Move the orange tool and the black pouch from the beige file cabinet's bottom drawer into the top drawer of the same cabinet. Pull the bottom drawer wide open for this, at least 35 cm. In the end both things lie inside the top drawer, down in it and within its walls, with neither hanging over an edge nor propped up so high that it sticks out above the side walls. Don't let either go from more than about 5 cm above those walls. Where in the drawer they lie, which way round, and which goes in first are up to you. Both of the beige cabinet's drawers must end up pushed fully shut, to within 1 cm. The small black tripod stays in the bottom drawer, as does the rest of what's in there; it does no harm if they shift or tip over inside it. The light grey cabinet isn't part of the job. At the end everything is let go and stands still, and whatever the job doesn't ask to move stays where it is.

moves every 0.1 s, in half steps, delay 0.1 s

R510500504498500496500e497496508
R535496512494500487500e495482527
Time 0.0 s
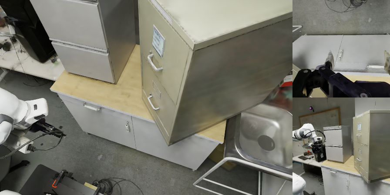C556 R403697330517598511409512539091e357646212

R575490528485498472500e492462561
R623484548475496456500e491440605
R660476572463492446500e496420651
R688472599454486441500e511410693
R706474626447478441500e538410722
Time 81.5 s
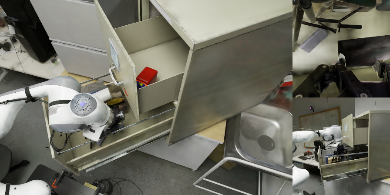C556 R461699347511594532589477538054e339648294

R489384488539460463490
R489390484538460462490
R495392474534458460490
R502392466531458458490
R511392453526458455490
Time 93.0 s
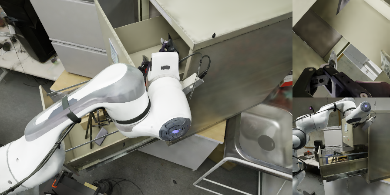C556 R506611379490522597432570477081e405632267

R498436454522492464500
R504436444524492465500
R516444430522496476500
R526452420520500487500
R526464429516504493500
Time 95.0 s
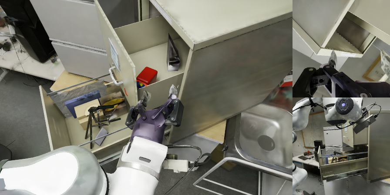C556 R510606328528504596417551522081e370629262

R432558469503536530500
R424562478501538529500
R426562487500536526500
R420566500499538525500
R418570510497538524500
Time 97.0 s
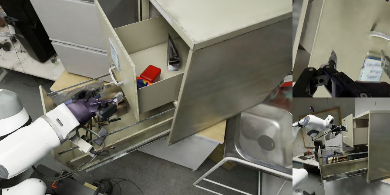C556 R475630345560526576420523555081e323655280

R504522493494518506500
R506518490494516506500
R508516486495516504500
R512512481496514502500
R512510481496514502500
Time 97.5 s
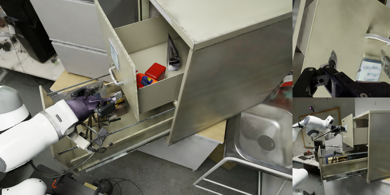C556 R474632347560528574420522556081e322656281

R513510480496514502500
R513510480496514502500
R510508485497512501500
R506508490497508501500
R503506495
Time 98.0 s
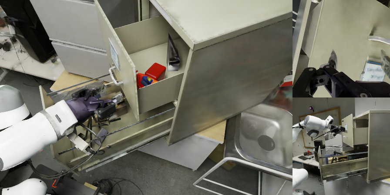C556 R476633345564530571423522560081e322657282

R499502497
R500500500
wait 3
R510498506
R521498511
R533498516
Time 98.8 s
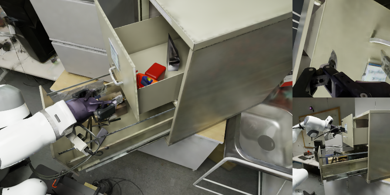C556 R476633344565530570424522561081e322658283

R539498520
R545492526
R548486530
R556482535502496497500
R564480540503494495500
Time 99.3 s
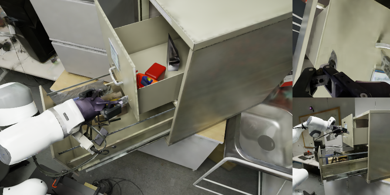C556 R481636345566532568425522562082e325655285

R582480549503494495500
R603480557503494495500
R598478554505492496500
R603478557505492496500
R605478558505490496500
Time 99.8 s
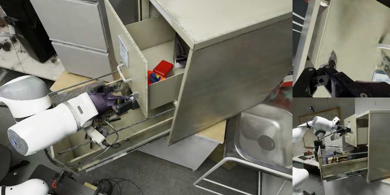C556 R491636350567532567426522563082e334650288

R608478561505490496500
R613478564505490496500
R613478564505490496500
R610478562507490497500
R588478552507490497500
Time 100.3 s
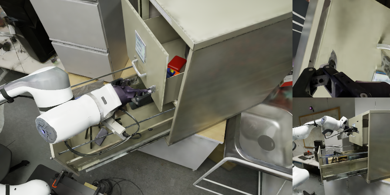C556 R506636357567533566426523563082e346643291

R575478547507490497500
R564480540505490496500
R550480533506492494500
R544480532503492495500
R540480530503492495500
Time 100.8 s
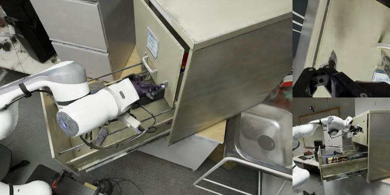C556 R515635361566532567426521563082e356639292

R539480529503492495500
R539480529503492495500
R539480529503492495500
R537482528501492494500
R532482525501492494500
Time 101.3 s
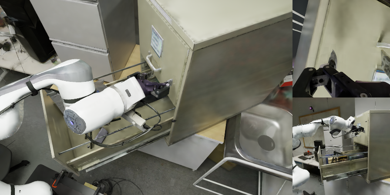C556 R519635363567532567426521564082e360638292

R532482525501490494500
R532482525501490494500
R532482525501490494500
R532482525501490494500
R532480525501490494500
R532480525501490494500
R532480525503490495500
R532480525503490495500
R532480525503490495500
R532480525503490495500
R532480525503490495500
R516490512503490495500
R500498500503490495500
R472500488502492497500
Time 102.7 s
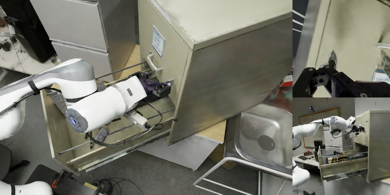C556 R519635363567532567426522563082e360638291

R445500475501492498500
R419498468503494499500
R422496475501494498500
R412498475499498502500
R404504473497500508500
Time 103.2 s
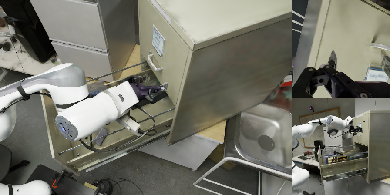C556 R511635358566532568425522563082e352640290

R395508468497504512500
R413508469497504512500
R410512467496506514500
R406516465494506517500
R399520461493508522500
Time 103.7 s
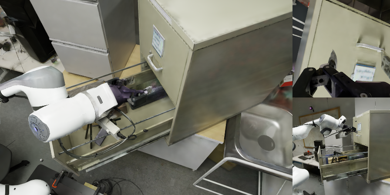C556 R497636353566538564426518565082e340646291

R416514469494506517500
R413514469496508518500
R408518466493510522500
R400520464494510525500
R418514470496508518500
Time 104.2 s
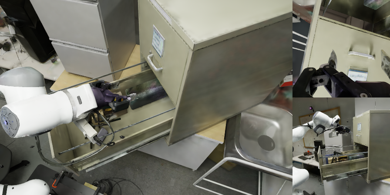C556 R483639347565550557429513570082e330654292

R413514469496508518500
R410518467494510520500
R400520464494512525500
R416514471497508520500
R414514472497508520500
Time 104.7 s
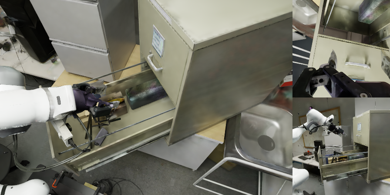C556 R469641342564559549435508575082e323661292

R410518470496508521500
R402520465495510523500
R418514472496506518500
R414512472497506517500
R409514472496508518500
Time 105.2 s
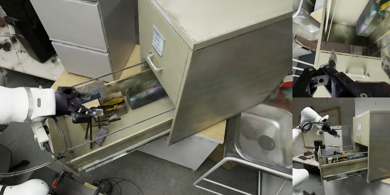C556 R456644336561567542440504580082e318667291

R401516466496510521500
R419510475497506517500
R414508475497506517500
R410510474497506517500
R401514469494508520500
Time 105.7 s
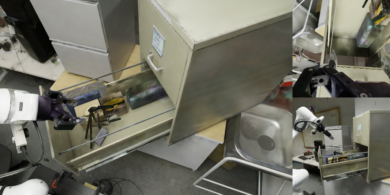C556 R443648330557575535447500585082e314672290

R418508477498504515500
R414508475498504515500
R409512472497504517500
R400516468496506518500
R418510477496504514500
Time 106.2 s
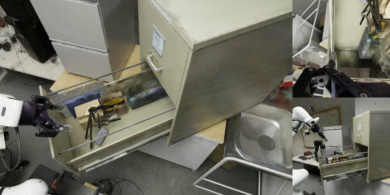C556 R429652324552581529454498589082e311677288

R416512476496504514500
R411516473496504514500e479514461
R402522467495504516500e476516455
R416514476497500512500
R415520478499498513500
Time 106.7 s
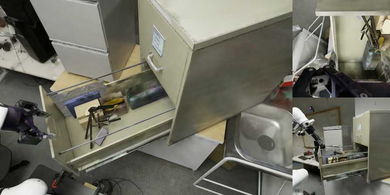C556 R416656319548585522460499592082e307682284

R413528474498500515500
R408538471497500517500
R426532475497498512500e481518448
R431544483497496512500e476524436
R433560486499492513500
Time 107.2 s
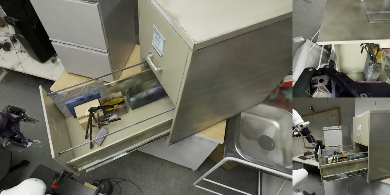C556 R404661315544588518464499593082e304687279

R441556492499490513500
R458562502498486511500
R475562510499484509500e485520434
R483564515499484509500e487514430
R488548516500486507500
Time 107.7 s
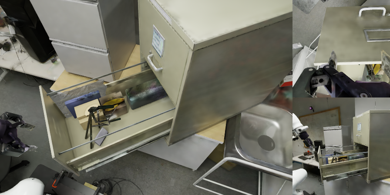C556 R398672315538591518461498592082e301691271

R497534517502486504500
R505524515503490502500e497488444
R511520516503490502500e501484446
R509518515501492503500
R508516514501492503500
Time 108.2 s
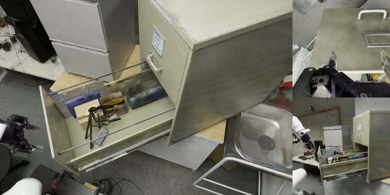C556 R400677317537591520459497591082e300692264

R508514514500492504500e507470448
R509512513500492504500e508466446
R508512514500490504500
R500508512500490507500
R495504511500490507500e508468460
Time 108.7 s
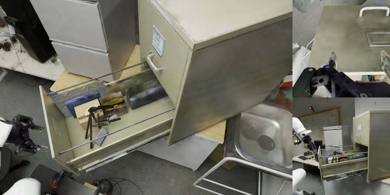C556 R402679318538590520459497591082e300691260

R495502508500492504500
R495500508500492504500
R495502508500492504500
R495502508500492504500
R496502507500492504500
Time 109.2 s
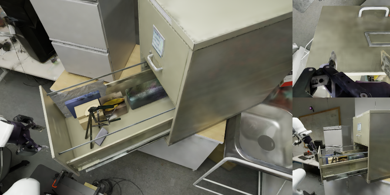C556 R402679318537591521458496591082e301689257

R497500505500494504500
hold
hold
hold
R498496499
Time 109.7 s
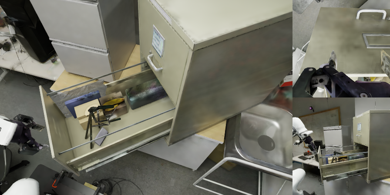C556 R402680319534592522456496589082e301686255

R498496499
R498496499
R498496499
R498496499
R499496497
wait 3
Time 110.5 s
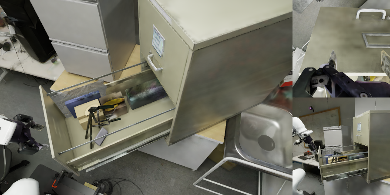C556 R402679319535591522456496590082e301686255

hold
R509500501
R517500506501502498500
R526500511
R534500517e508474486
R542502524502498497500e512464484
R547506527
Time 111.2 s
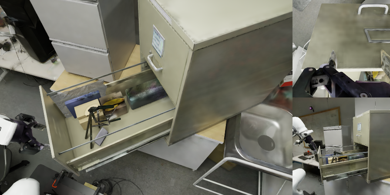C556 R405678319537591521458496591082e301685257

R567508537502496497500
R586508547501496494500
R609508556503494492500e529424511
R625508564503494492500e535416524
R617508561504494493500
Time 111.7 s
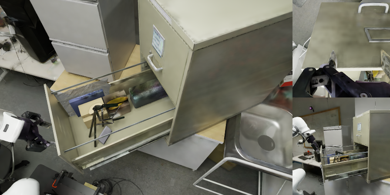C556 R412678323538590522458496591082e303680257

R621508564504494493500
R621508564504494493500
R622508565504494493500
R625508564504494493500
R629508566504494493500
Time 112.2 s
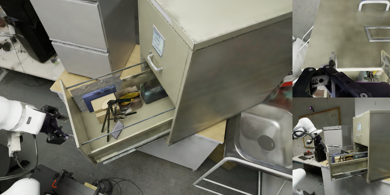C556 R428678330542588524458496591082e308670262

R627508568504494493500
R627506568504494493500
R627506568504494493500
R626506567504492493500
R626506567506492494500
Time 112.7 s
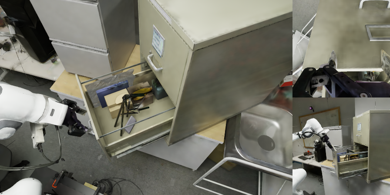C556 R445678338545586525458496591082e315661270

R627506568506492494500
R625506568506492494500
R626506569506492494500
R626506569506492494500
R625506568507492493500
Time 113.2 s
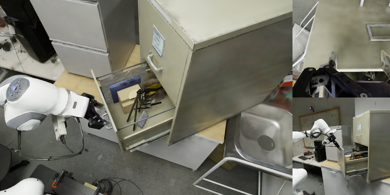C556 R462678345548584525458497591082e326652277

R624506570507492493500
R624506570509492494500
R622504569509492494500
R621504571509492494500
R621504571509490494500
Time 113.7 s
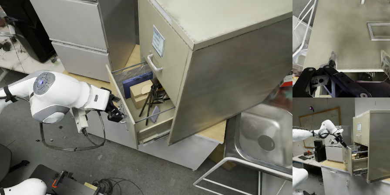C556 R479678353552581527458497591082e338644284

R621504571509490494500
R619504570509490494500
R619504570507490493500
R616504570507490493500
R614502571507490493500
